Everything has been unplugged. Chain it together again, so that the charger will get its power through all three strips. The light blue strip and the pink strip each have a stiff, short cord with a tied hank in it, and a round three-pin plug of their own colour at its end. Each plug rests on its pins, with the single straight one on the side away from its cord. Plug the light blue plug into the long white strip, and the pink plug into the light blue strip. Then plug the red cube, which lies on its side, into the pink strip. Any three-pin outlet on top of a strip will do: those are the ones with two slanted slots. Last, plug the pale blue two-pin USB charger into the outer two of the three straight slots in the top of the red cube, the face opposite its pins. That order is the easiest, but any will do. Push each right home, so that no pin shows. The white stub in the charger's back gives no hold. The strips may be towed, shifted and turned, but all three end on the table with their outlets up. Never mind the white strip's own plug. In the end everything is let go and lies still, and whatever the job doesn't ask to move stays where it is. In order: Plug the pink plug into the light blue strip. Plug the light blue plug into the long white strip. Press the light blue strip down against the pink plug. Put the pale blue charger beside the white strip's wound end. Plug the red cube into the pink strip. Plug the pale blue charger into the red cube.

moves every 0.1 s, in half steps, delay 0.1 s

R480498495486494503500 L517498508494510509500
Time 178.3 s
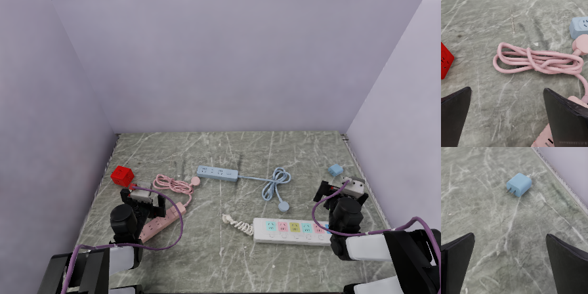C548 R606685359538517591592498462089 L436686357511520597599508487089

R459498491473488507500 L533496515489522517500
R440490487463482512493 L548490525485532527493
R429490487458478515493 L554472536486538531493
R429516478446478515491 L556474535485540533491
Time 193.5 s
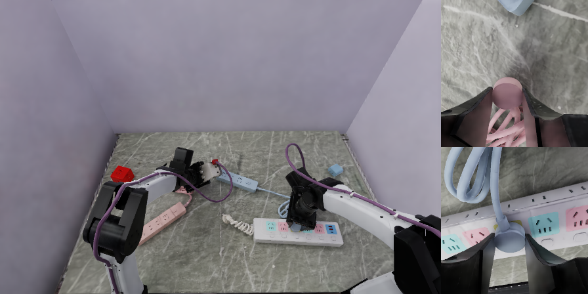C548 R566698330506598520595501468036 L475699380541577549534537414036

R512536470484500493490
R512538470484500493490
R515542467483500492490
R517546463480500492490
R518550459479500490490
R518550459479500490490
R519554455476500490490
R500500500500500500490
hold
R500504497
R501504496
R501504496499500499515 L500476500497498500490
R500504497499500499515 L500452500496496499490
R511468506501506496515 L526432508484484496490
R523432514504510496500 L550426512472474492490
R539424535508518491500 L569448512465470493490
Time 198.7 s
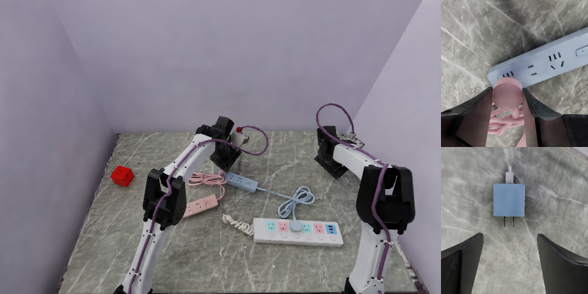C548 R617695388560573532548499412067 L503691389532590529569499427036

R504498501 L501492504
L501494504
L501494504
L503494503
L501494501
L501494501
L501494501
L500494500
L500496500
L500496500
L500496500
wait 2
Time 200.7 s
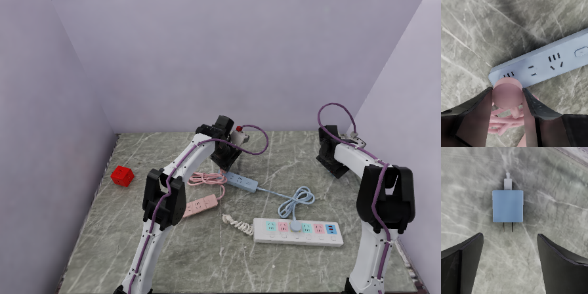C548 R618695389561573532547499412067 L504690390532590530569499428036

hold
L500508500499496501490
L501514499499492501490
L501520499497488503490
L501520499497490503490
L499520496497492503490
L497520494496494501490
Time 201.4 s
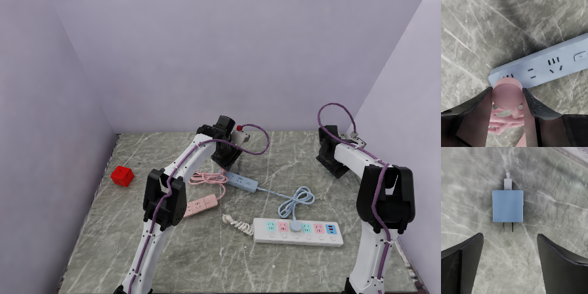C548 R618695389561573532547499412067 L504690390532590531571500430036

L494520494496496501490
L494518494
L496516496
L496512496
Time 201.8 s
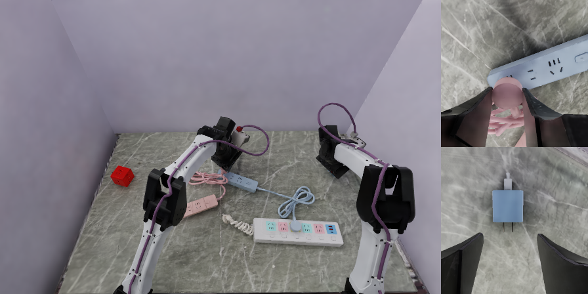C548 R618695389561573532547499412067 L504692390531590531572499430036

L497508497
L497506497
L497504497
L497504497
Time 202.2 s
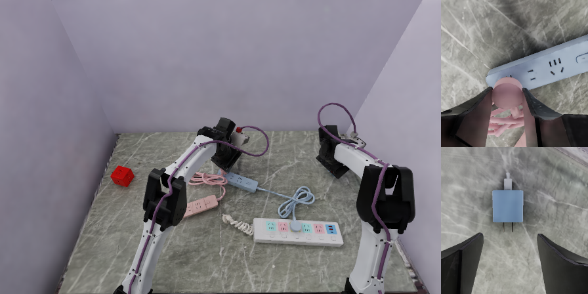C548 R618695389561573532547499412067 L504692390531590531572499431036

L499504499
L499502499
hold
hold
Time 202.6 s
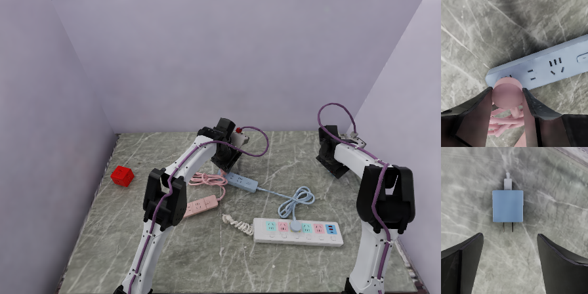C548 R618695389561573532547499412067 L504693389530590531572499431036

L499502499
L497504500
L499506499499500501490
L499508499
L500510500
L500510500497500503490
L499514499
L499516499
L499520499
L499524499
L499528499
L500532500
L500534500499500501490
L501534501500500500490
L500530500
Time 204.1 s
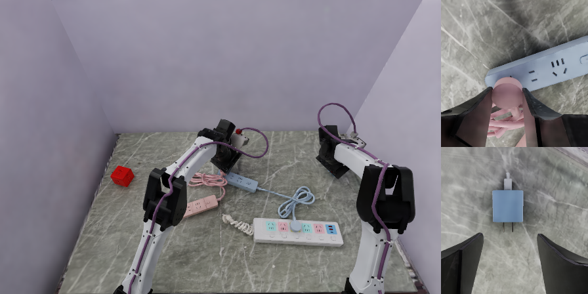C548 R618695389561573532547499412067 L504696389530591530572499431036

L501518501
L501512501
L501512501
L501512501
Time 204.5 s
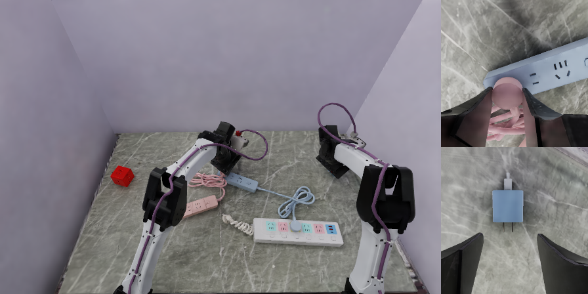C548 R618695389561573532547499412067 L504697389530590531573499431036

L501512501
L501512501
L500512500
L500512500
L500510500
L500500500
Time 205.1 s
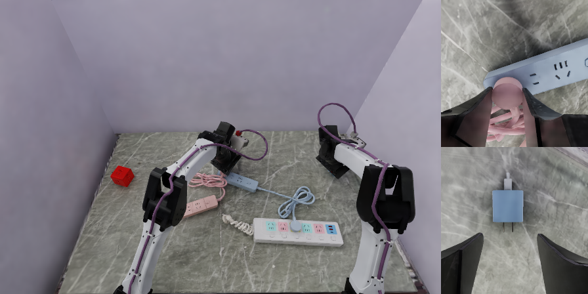C548 R618695389561573532547499412067 L504697390530590531573500431036

L500500500500500500490
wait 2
L493526487490500504490
L486554472483500509490
L483564466479502510490
L477588449469502514490
L468612435459502519490
L467620428456502522490
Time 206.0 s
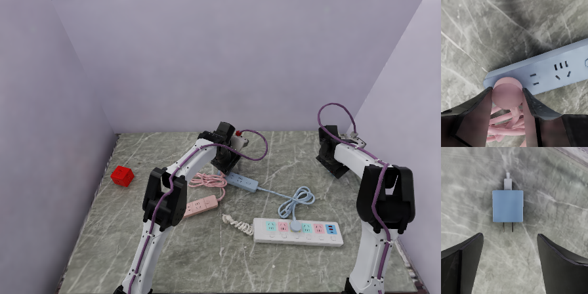C548 R618695389561573532547499412067 L504697390530590531573499431036

L475590448468502516490
L487562468479502510490
L494532486489502506490
L504504501497502500490
L501506501
L501508501
L501510499
L503510497
L503510497
L501510499
L501510499
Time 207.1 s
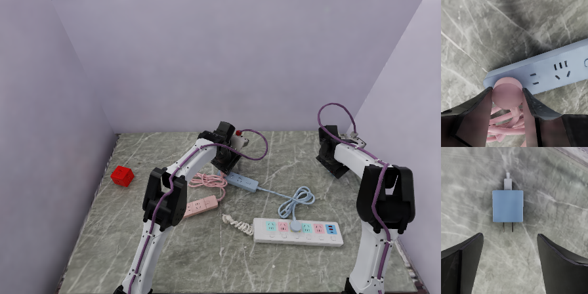C548 R618695389561573532547499412067 L504697390530590531573500431036

L501510496
L503510494
L500510494
L500508494
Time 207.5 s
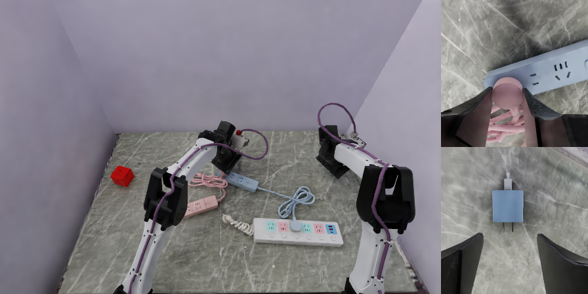C548 R618695389561573532547499412067 L504697390530590531572499431036

L499508496
L500508494
L500508494
L500508494
L500508494
L499508496
L500508494
L499508496
L500508494
L499508496
L499506496
L499506496
L500506494
L501506496
L497514492
L494520489494500503490
L493526485493500504490
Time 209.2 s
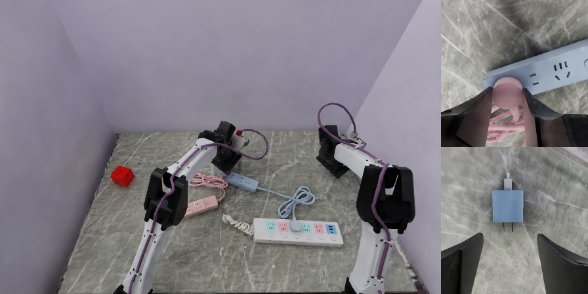C548 R618695389561573532547499412067 L504697390531590531572499431036

L490532482489500506490
L487538479487500507490
L484544473486500509490
L484552470482500510490
L483554469482500510490
L478560465480500512490
L477566461476500513490
L475574456475500514490
L474580452473498516490
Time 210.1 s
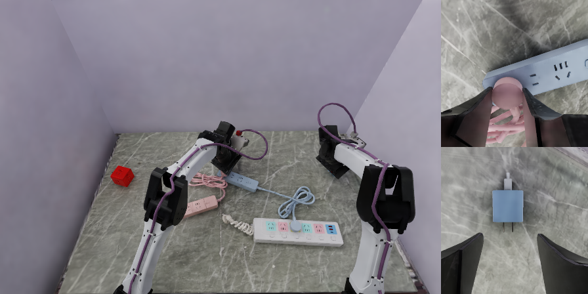C548 R618695389561573532547499412067 L504698390531590530572498430036

L473576454473498516490
L500500500500500500490
L500500500
L500500500
L499498499
L499496499
L497496500
L497494500
L496492499
L497490497
L497490497
L500490497499500501514
L499490499499500501513
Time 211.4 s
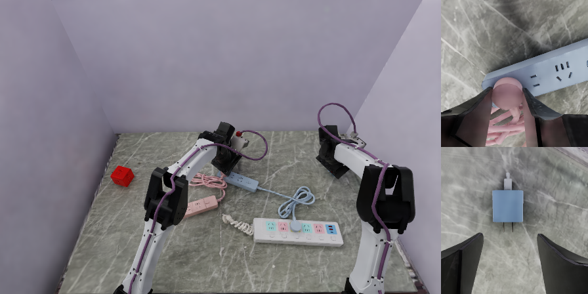C548 R618695389561573532547499412067 L505698390532590529571497430041

L499490499500500500513
L493488504
L496488504
L496488504
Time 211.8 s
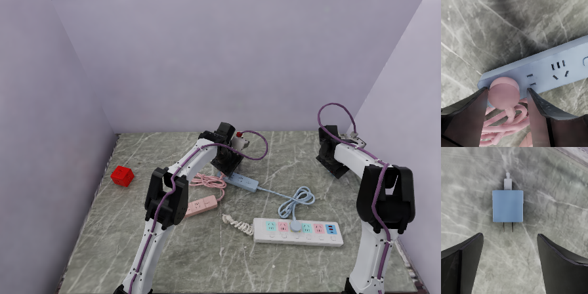C548 R618695389561573532547499412067 L504698388531591527571497430048

L496488504
L479458496507492504500
L462426488510484504500
L443414484518472507500
L432400492528460505500
L429392512542450502500
L431390533550444501500
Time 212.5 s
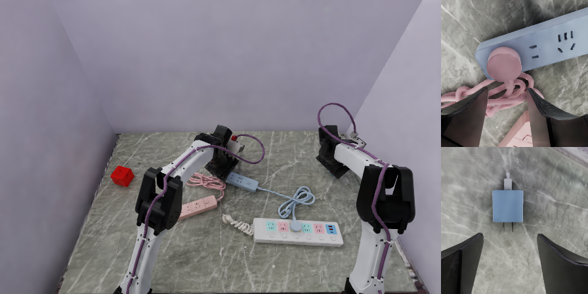C548 R618695389561573532547499412067 L496694381522593530578502437048

L427402543552442501506
L423410548554440499506
L416420543554440502507
L414418542555440501500
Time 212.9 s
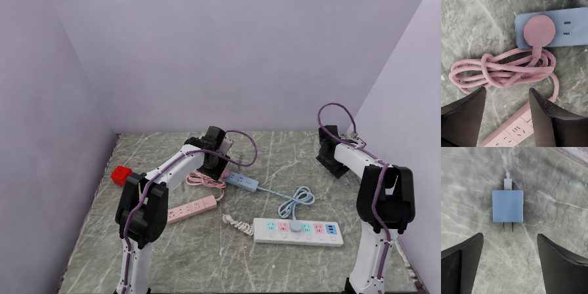C548 R618695389561573532547499412067 L485688379508589546589514457054

L414416545558440501505
L413418543558438501500
L410424541558438501505
L407430538558438501500
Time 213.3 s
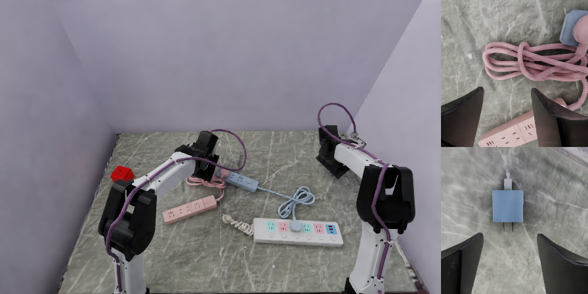C548 R618695389561573532547499412067 L474685379491581558595524481059

L406436534557438502505
L404436532559438502500
L404438532559438502505
L404442529561438504500
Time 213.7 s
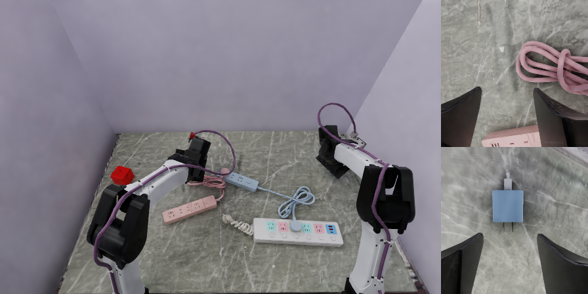C548 R618695389561573532547499412067 L461686378472571565595531507065

L404442529561438504505
L404444527561438504500
L403444522562438505505
L401444518562438505500
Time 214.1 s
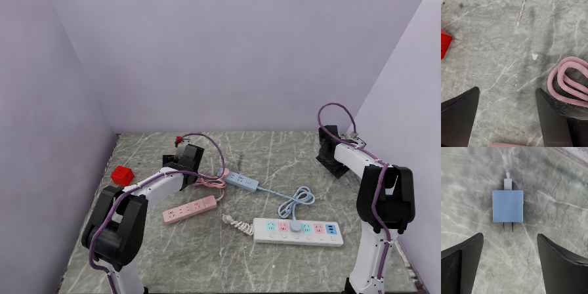C548 R618695389561573532547499412067 L449687378453559565588534533070

L400444517562438505505
L401446515562436505500
L401452512561436506505
L401462510559436508500
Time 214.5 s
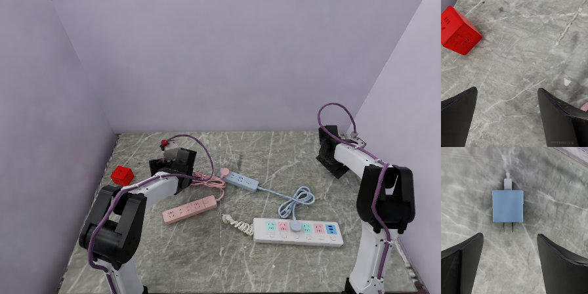C548 R618695389561573532547499412067 L437686378436546561576529558075

L401478504554438511505
L401488501551438511500
L407492501550440512505
L417490502548444511500
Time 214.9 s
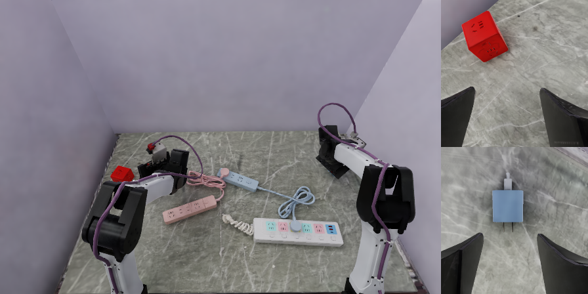C548 R618695389561573532547499412067 L425688378420534550558522578081

L431484505545452511500
L444480509543460508500
L454470516540468508500
L461466520538472507500
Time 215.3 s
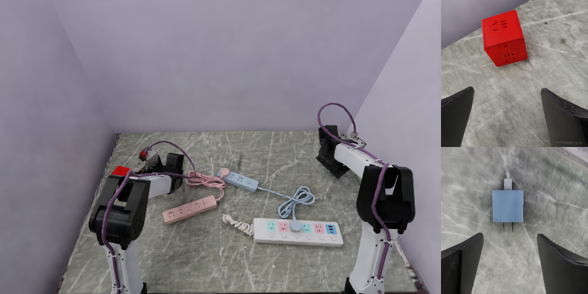C548 R618695389561573532547499412067 L417693377412527538543517589083

L465468522535476507500
L469468520533478507500
L471470519531478508500
L471470519530478507500
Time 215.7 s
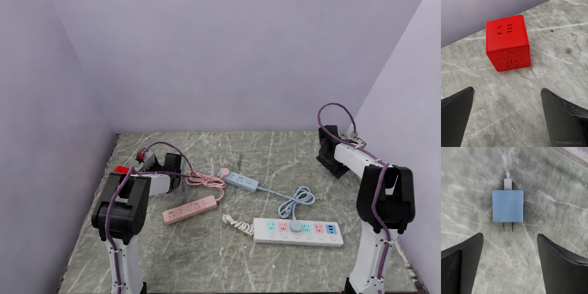C548 R618695389561573532547499412067 L415695378410525535539513591083

L469470517530478507500
L472466514527482507500
L476466510524484507500
L480464512524486507500
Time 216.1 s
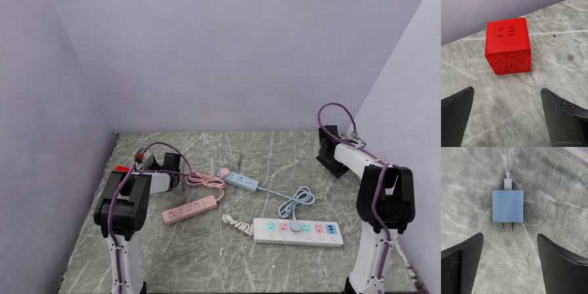C548 R618695389561573532547499412067 L413696378408524533536510593083

L483464512521488507500
L485464510521488507500
L483466509520488505500
L485470507517488505500
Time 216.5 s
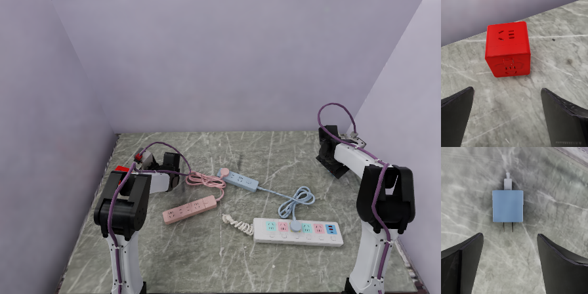C548 R618695389561573532547499412067 L412694379408522532534508594083

L489476506513492504500
L496484504509494503500
L500494500
hold
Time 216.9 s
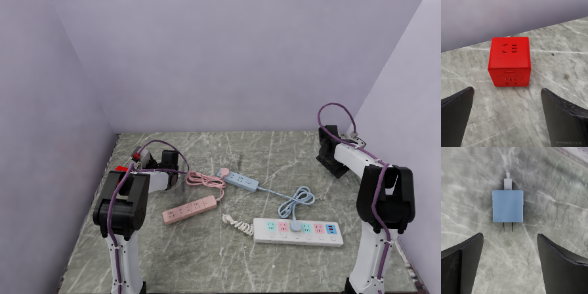C548 R618695389561573532547499412067 L411691380406518529530501596083

L501504499
L503506497
L503506497
L503504497
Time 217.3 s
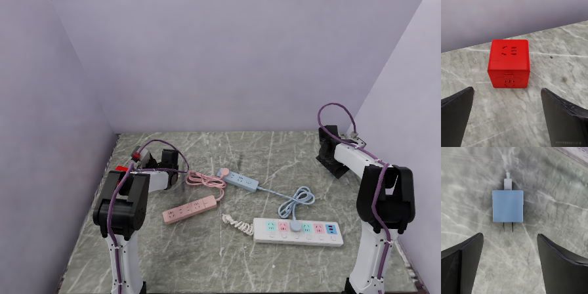C548 R618695389561573532547499412067 L411691380406517529529501596083

L501504499
hold
hold
L503502503
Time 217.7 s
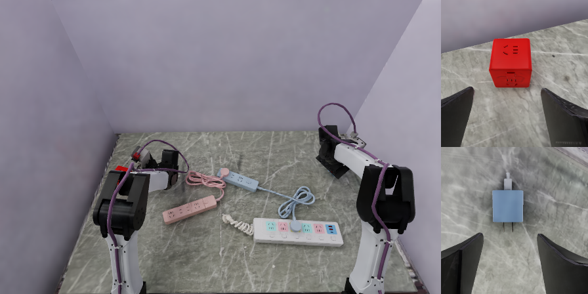C548 R618695389561573532547499412067 L411691380406518528529502596083

L503502503
hold
hold
L501502501
L501502501
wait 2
R509512508503500500495 L487520507
R517524514503500500495 L472538514500502497500
R516522515 L473534513
R521532518 L459532510
R523540517 L458522509503500497500
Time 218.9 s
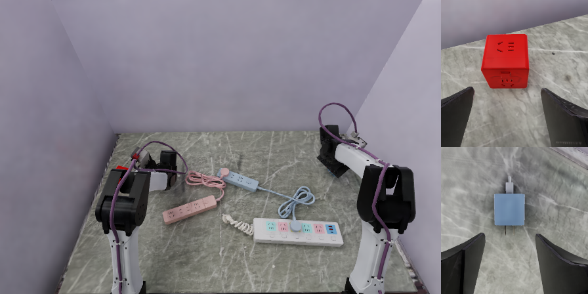C548 R620695390561572533547500412063 L408696382406519529530503596083

R521542518501498501500 L459522510
R516534518 L469522503
R514528517 L473518502
R513526515 L476510502
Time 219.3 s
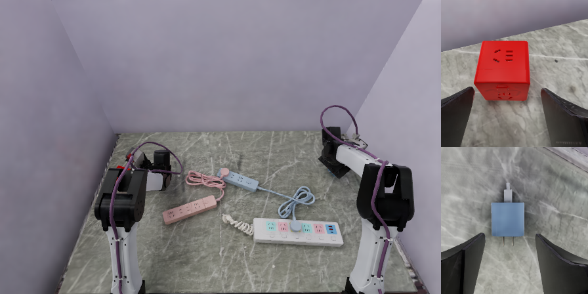C548 R622699391560572533547501412063 L403698384406519529529501596083

R511530514 L475508500
R513532513 L472510497
R513530513 L473512499
R513526513 L476512499499502499500
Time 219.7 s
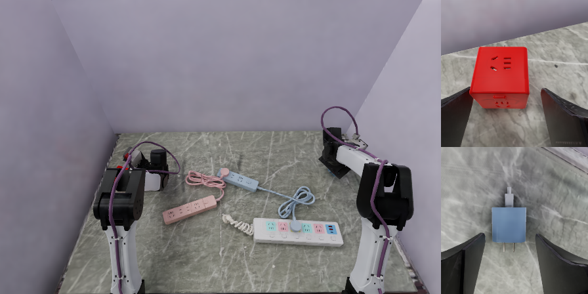C548 R623701392560573533547500412063 L399699385406520529529501596083

R514524514 L476512499
R511520514 L482508499
R507518513 L486506497
R506516511 L491504497
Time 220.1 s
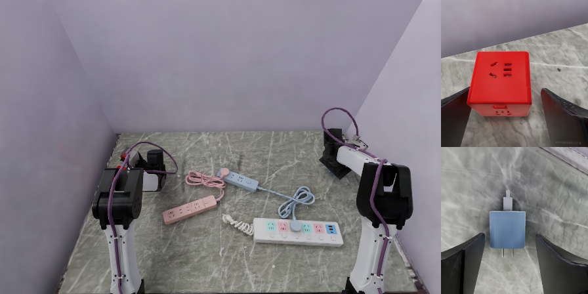C548 R624702392560573533547500412063 L398699385406520529530501595083

R504514513 L493504496
R504514510 L493504496
R504514510 L493504496
R504512510 L493504493
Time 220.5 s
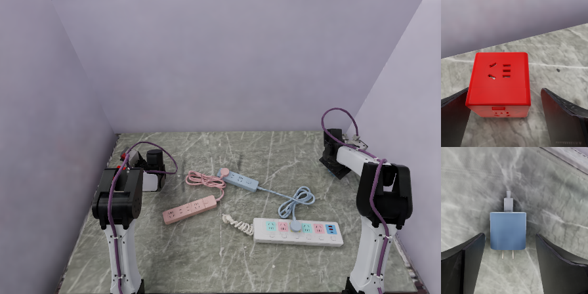C548 R624703393560573533548501412063 L397699386407520530530500595083

R504506507 L496506493
R503502506 L499506493
R501496504
R500494503
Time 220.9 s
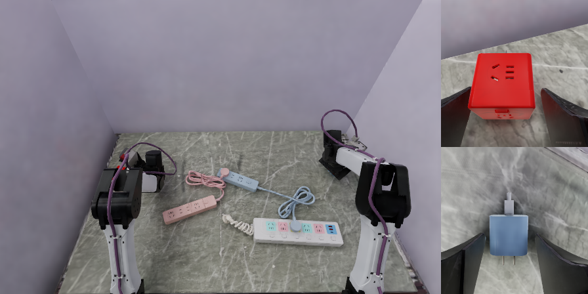C548 R625704393560573533548501412063 L397700385407520529530501595083

R499496501
hold
hold
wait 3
R499498499500500500460 L500500500500500500460
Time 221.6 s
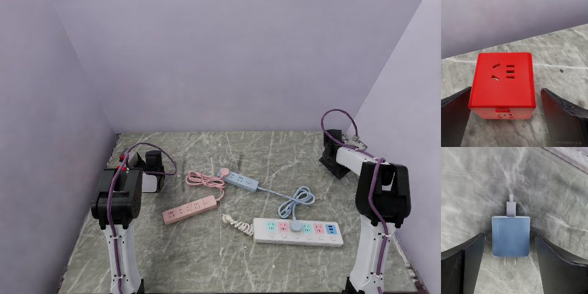C548 R625704394560572534548501412063 L397700385407520529530501595083

R499498499500500500460 L500500500500500500460
R500500497500500500460 L500500500500500500460
R500500497500500500460 L500500500500500500460
R500498497500500500460 L500500500500500500460
